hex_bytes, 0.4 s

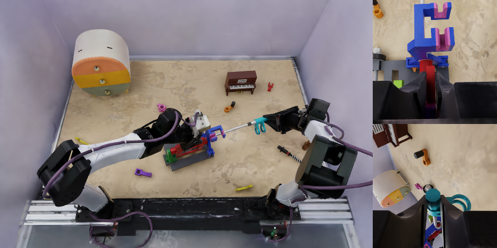R 334 862 507, -39 66 65, 24 75 -61, 18. L 53 829 398, 83 49 28, 32 0 -95, 12. Camera 966, 0 87 49, 100 0 0

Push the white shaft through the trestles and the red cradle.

9137817938638D37B8FFF800800800800800800FFF
